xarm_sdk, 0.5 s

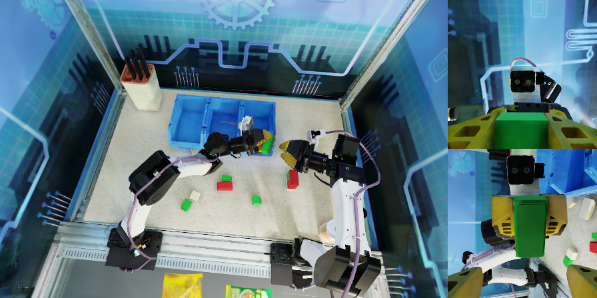R 283 -197 288, 36 90 -23, 5 -27 -96, 67. L 338 -158 271, 16 -95 26, -4 26 97, 31. Camera -84 -30 980, 46 3 -89, 9 -100 1
right.set_servo_cartesian([283.2, -197.3, 287.9, -103.6, -8.2, -20.0])
right.set_gripper_position(590)
left.set_servo_cartesian([337.6, -158.1, 271.3, 74.9, 0.3, 9.7])
left.set_gripper_position(272)

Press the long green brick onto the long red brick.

right.set_servo_cartesian([283.6, -197.6, 287.4, -103.8, -8.5, -20.0])
right.set_gripper_position(597)
left.set_servo_cartesian([336.8, -157.9, 274.1, 74.9, -0.1, 10.1])
left.set_gripper_position(0)
